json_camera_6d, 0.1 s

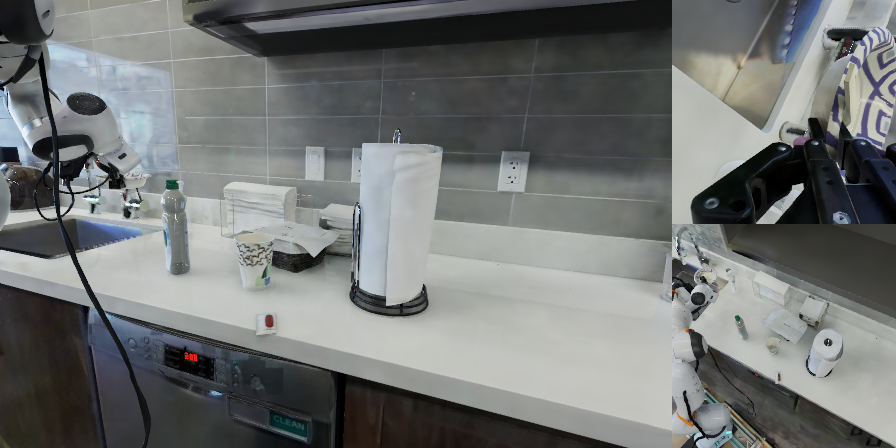R -663 -127 1017, -34 40 85, -21 -91 35, 14. Camera 312, 3 -97 -22
{"arm": {"position": [-0.663, -0.127, 1.017], "rotation": [-0.917, 0.066, -0.393, -0.215, -0.912, 0.349], "gripper": 0.014}}

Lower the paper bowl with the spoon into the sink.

{"arm": {"position": [-0.721, -0.081, 1.066], "rotation": [-0.923, 0.059, -0.380, -0.199, -0.920, 0.339], "gripper": 0.013}}
